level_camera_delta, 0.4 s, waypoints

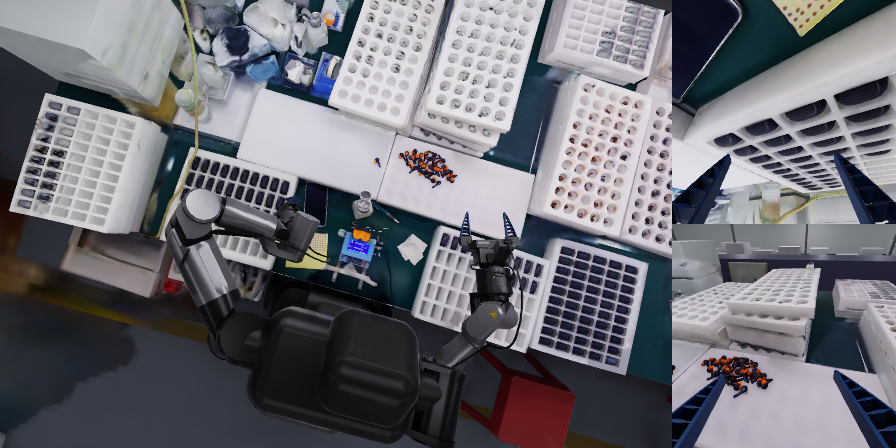R 435 1063 74, 1 26 96, 100 -1 -1, 101. L -187 1190 100, -32 89 31, -71 -1 -71, 94. Camera 1287, 1 100 5, 100 -1 0

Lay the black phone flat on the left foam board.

L606509506494549497501
